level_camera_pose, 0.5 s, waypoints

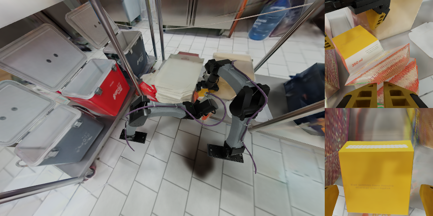R 275 596 452, -5 100 7, 100 6 -6, 93. L 237 557 316, 54 55 64, 76 1 -65, 3. Camera 716, -8 88 47, 100 10 0
R569649363495600507600506494093 L559639329554555564576501435003

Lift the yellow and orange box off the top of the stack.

R567654362494599512600507495093 L560640331554555564576501435002
